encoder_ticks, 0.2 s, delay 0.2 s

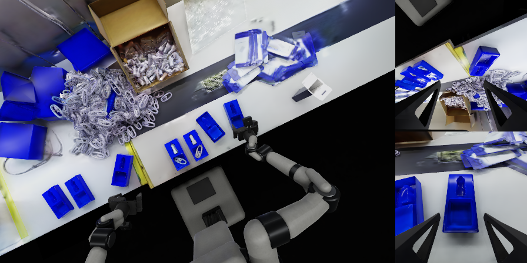R joints -22 79 -60 -102 78 -11 18, 418 -387 56, 76 -8 -65, -11 -99 -1, 88. L joints -79 77 -97 -116 -97 -33 -6, 335 254 175, 34 -16 -93, 42 91 0, 89. Camera 380 -109 1079, 10 -5 -99, -44 -90 0
1799,2950,1369,882,2936,1922,2257,88,1146,2929,944,732,946,1672,1976,89

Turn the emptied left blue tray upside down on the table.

1812,2941,1369,887,2931,1902,2264,90,1146,2929,944,732,946,1672,1976,90
